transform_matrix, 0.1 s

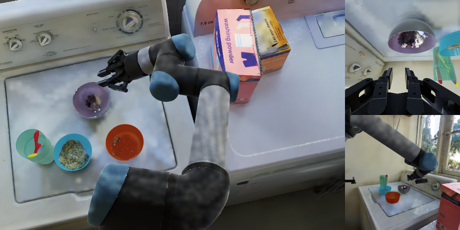R 720 87 162, 11 83 -54, -99 12 -1, 23. Camera 151 -12 1274, 35 -7 -94, -19 -98 0
matrix: -0.055 -0.993 0.109 0.720 -0.542 0.121 0.831 0.087 -0.838 -0.013 -0.545 0.162; gripper: 0.023

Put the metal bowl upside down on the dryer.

matrix: -0.191 -0.966 0.175 0.745 -0.442 0.244 0.863 0.097 -0.876 0.088 -0.473 0.169
